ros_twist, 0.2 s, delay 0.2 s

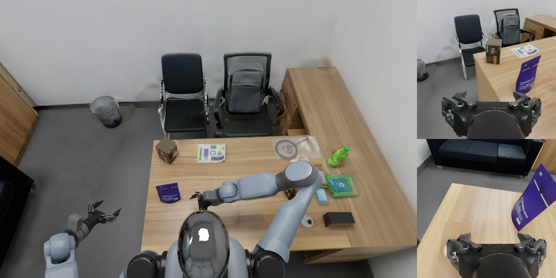R 310 83 107, -2 66 -75, 99 14 9, 102. L 296 459 242, 74 -29 -60, -37 -93 -1, 103. Camera -89 -14 1349, 57 0 -82, -1 -100 -1

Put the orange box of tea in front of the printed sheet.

right_twist: {linear: {x: -0.109, y: -0.129, z: -0.005}, angular: {x: -0.55, y: 0.04, z: 0.10}}
right_gripper: {position: 0.103}
left_twist: {linear: {x: 0.000, y: 0.000, z: 0.000}, angular: {x: 0.00, y: 0.00, z: 0.00}}
left_gripper: {position: 0.103}
